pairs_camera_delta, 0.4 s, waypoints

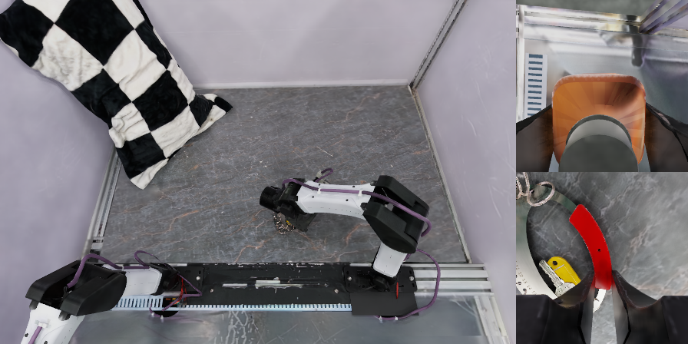R 136 152 979, 34 15 93, 74 57 -36, 17. L -462 529 622, -66 36 65, -7 -90 43, 74. Camera 956, -3 -48 -88

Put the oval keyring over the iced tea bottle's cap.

R: position x=+2 y=-17 z=-19 rotation rx=+1.8 ry=+0.1 rz=+0.5 grip=-17 | L: position x=-1 y=-1 z=-9 rotation rx=-2.4 ry=-0.5 rz=+0.3 grip=-40
